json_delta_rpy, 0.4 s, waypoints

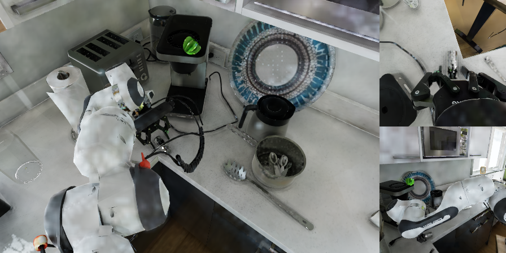R 650 157 22, -17 -41 -90, -71 68 -17, 64. Camera 119 -63 823, 62 12 -78, 18 -98 0

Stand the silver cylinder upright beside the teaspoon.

{"arm": {"position": {"x": 1.2, "y": 0.4, "z": 1.4}, "rotation": {"roll": 0.0, "pitch": 0.3, "yaw": -0.3}, "grip": 0.69}}
